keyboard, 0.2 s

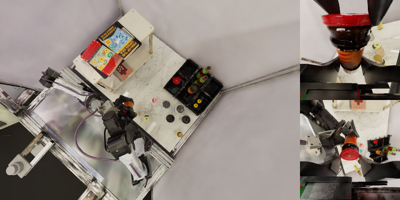R -138 688 9, -13 81 57, 74 -30 60, 66. L -134 781 71, 100 2 -5, -6 61 -79, 64. Camera 1024, -1 99 13, 100 1 0

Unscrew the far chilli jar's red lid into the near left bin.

R> f1 s1 i2 q11 l8 x15 L> x17
